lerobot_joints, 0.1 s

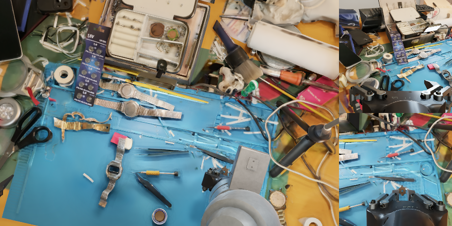R joints 25 52 -81 112 143 -7 66, 431 -92 40, 30 1 -96, 4 -100 0, 18. L joints 108 -79 -73 -135 -14 34 45, 306 324 124, 79 -24 -57, -29 -96 0, 103. Camera 355 0 770, 21 7 -98, 34 -94 0
{"right_j1.pos": 25.0, "right_j2.pos": 52.0, "right_j3.pos": -80.9, "right_j4.pos": 112.5, "right_j5.pos": 143.4, "right_j6.pos": -6.6, "right_j7.pos": 66.1, "right_grip.pos": 17, "left_j1.pos": 108.1, "left_j2.pos": -79.3, "left_j3.pos": -72.7, "left_j4.pos": -135.3, "left_j5.pos": -13.7, "left_j6.pos": 34.2, "left_j7.pos": 45.0, "left_grip.pos": 100}

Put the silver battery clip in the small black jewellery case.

{"right_j1.pos": 26.0, "right_j2.pos": 52.2, "right_j3.pos": -80.0, "right_j4.pos": 112.7, "right_j5.pos": 144.7, "right_j6.pos": -7.6, "right_j7.pos": 66.8, "right_grip.pos": 3, "left_j1.pos": 108.1, "left_j2.pos": -79.3, "left_j3.pos": -72.7, "left_j4.pos": -135.3, "left_j5.pos": -13.7, "left_j6.pos": 34.2, "left_j7.pos": 45.0, "left_grip.pos": 100}
